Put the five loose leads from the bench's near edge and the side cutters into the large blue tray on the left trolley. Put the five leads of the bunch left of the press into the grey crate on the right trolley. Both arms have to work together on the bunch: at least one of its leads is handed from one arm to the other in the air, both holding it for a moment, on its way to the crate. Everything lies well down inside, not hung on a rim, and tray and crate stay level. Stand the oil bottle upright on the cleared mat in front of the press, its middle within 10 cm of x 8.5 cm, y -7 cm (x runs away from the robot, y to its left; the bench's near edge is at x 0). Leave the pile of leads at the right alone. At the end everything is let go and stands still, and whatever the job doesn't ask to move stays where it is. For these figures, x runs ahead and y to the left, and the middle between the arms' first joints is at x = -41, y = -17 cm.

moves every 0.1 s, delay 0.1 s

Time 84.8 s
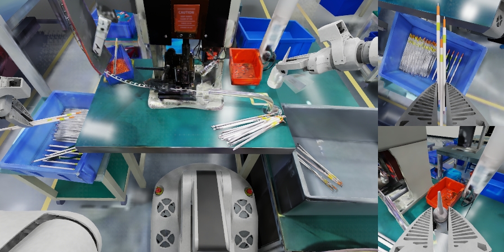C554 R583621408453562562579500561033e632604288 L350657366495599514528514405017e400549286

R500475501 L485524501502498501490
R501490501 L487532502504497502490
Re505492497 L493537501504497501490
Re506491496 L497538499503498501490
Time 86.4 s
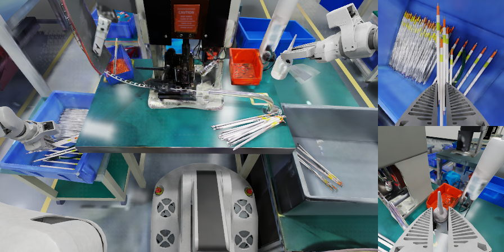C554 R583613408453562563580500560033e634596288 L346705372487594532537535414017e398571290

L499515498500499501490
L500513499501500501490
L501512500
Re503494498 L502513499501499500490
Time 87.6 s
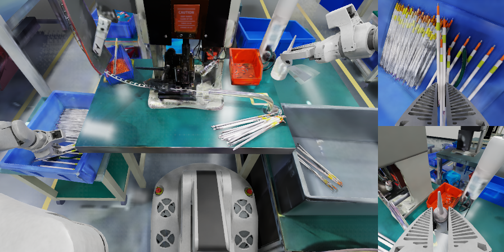C554 R583613408453562563580500560033e635594287 L346716372485593535538538416017e400579294

hold
hold
hold
R492501490500498500490 L500500501501500501524
R483501479500496500490 L500500501501500501524
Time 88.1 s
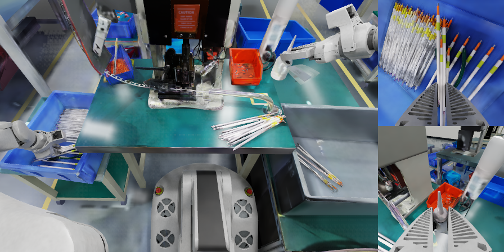C554 R582612408452562563579500561033e635594287 L346717372485592535538538416018e400579294

R480503473499495500490 L499500498500500500522
R480505472499495500490 L498500498
R481504472499495500490 L503487497498501500500
R481505471499494499490 L509473496496501499500
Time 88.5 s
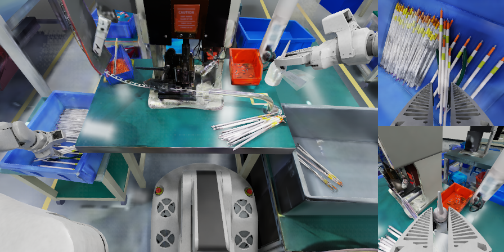C554 R575612399448561560576500565033e638594283 L346716372485592536538539416040e400579294

R482505475500495499490 L511462501497501498500
R483504478500496500490 L510459503497501498500
R487505481499497500490e501506495 L509464503497501499500
R486505483499496499490e499508499 L509464503498501499500
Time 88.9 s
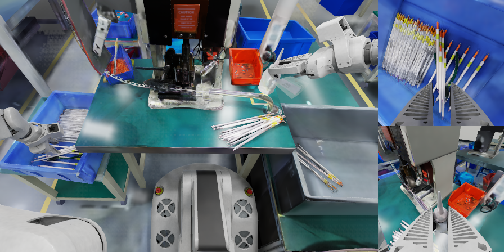C554 R567611389444561556571500571033e640593277 L350704369487595528536531412040e397568288

R481512481498495499490 L510464500497502498500
R482507483499496500490 L509466502498501498500
R482505485500496500490 L510466502498501499500
R480506486500496499490 L511464499496502499500
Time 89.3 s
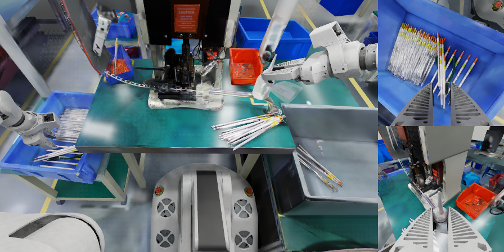C554 R560613382441562552566501575033e640595277 L354692367490597523535525410040e396561284

R481505487500496500490e495510506 L510466501497502498500
R479505487500496500490e493512510 L508466501497502499500
R475511487498495500490 L510465499496502499500
R478507489499495500490 L509470502
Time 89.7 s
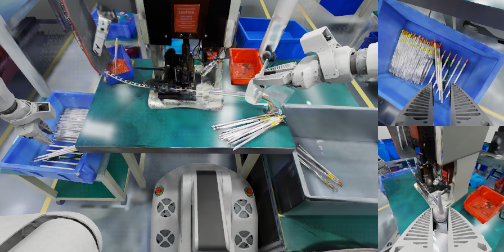C554 R552614378438561549562500578033e638598279 L358679366492598517533518407040e396556281

R476504493500495499490 L503484503e499496496
R471507493500495499490 L501495501
R466505494501494500490e491504516
R465506494500494500490e491501515
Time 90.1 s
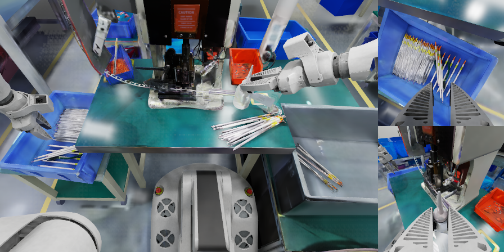C554 R541618375435562544557501582033e635601284 L359673366493598516532518407040e396554280

R466502496501494500490
R465500496501494500490
R466504496501494500490
R466505496501494500490e489499515
